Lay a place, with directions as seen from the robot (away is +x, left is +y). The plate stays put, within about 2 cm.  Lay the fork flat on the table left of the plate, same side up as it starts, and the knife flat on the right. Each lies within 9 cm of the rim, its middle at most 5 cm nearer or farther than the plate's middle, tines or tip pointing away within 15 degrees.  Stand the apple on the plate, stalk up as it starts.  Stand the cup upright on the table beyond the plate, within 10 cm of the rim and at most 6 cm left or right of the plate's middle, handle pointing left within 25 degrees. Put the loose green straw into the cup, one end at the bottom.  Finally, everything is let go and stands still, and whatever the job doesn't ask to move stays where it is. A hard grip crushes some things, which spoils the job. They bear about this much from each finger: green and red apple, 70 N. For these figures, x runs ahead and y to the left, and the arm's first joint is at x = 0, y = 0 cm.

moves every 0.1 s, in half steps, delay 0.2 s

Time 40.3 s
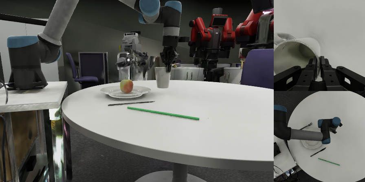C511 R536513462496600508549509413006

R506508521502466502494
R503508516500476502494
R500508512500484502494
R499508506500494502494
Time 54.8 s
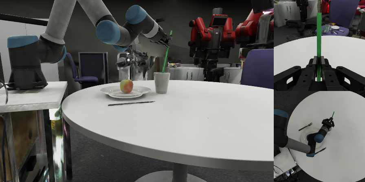C511 R539480482559534573578500437005

R497538494
R497540494
R497538494
R496538493
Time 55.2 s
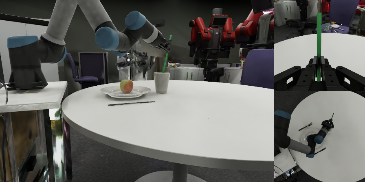C511 R539486481559534573578500437005

R496538493
R497538494
R497538494
R497538494
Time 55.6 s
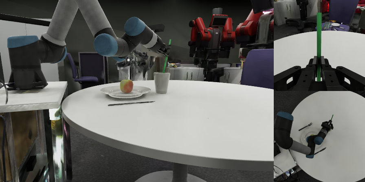C511 R538492480559535573578500437005

R497538494
R497532494
R497526496
R499518496
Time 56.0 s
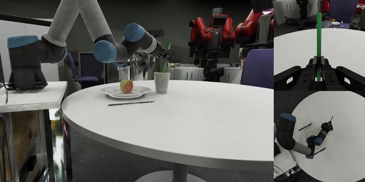C511 R537497479559535573578500437005

R500512498
R500508498502500500540
R500506498502500500540
R500506498500500500540
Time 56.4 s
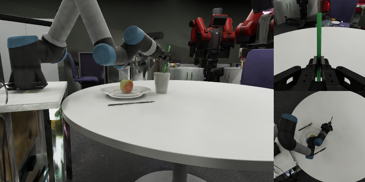C511 R537500479559534573578500437005

R502504498500500500540
R496494493500500500540
R491484487500500500540
R486476482500500500534
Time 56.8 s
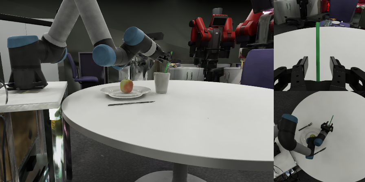C511 R537500479559534573578500437045

R484474481500500500523
R484474481500500500512
R484474481
R486476482
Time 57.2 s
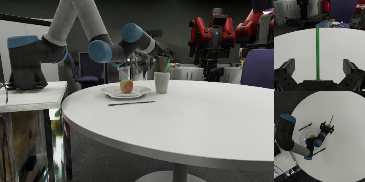C511 R535497476559534573578500437084

R490484490
R495492497
R498496500
hold
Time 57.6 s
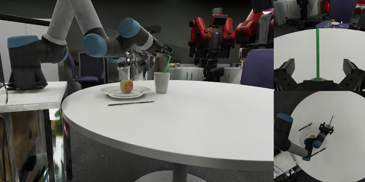C511 R533494473559534573578500437085

R497492494
R492482481
R483468465
R472454450498500500500
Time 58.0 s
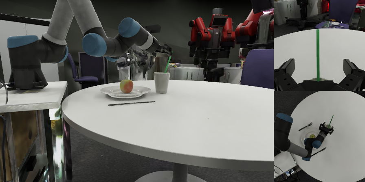C511 R532493473559534573578500437085

R462444442
R455440439
R451442447
R452450454
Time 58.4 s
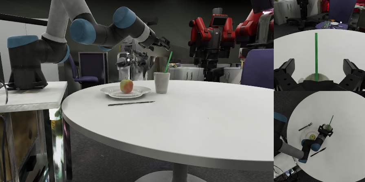C511 R527485464559535573578500437085

R459460467502500498500
R473474479
R486488493
R496496499
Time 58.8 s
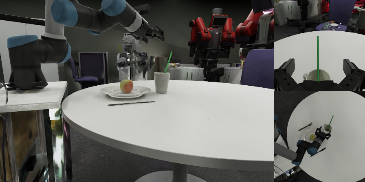C511 R519477457559535573578500437085

hold
hold
hold
hold
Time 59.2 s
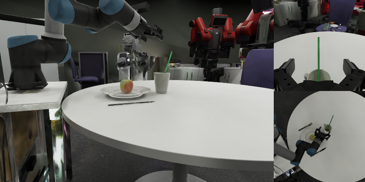C511 R518476456559534573578500437085

hold
hold
hold
hold
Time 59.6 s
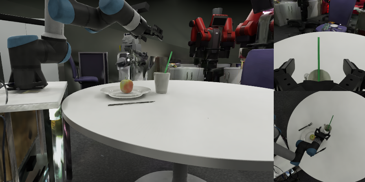C511 R518476456559534573578500437085

hold
hold
hold
hold
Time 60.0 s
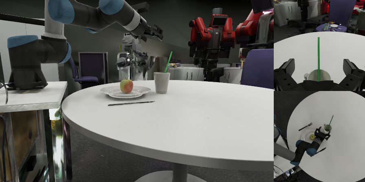C511 R518476456559534573578500437085

hold
hold
hold
hold
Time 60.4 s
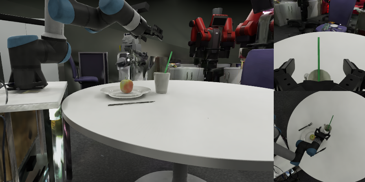C511 R518476456559534573578500437085

done
